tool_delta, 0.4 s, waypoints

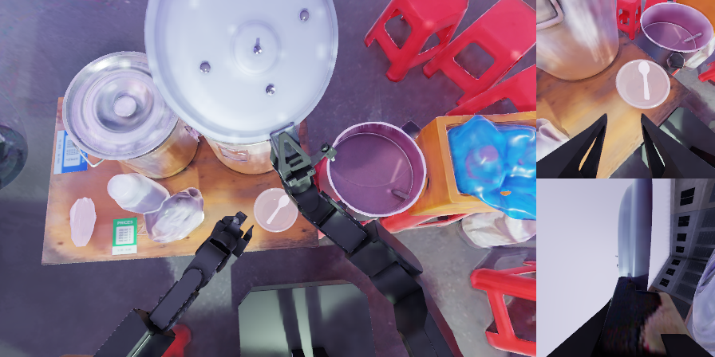R 21 605 234, -33 -71 63, -34 71 62, 28. L -79 926 84, 41 71 57, 81 0 -58, 48. Camera 1068, -1 97 23, 100 1 0

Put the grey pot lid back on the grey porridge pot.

R598466370504512485472 L500500500500500500501
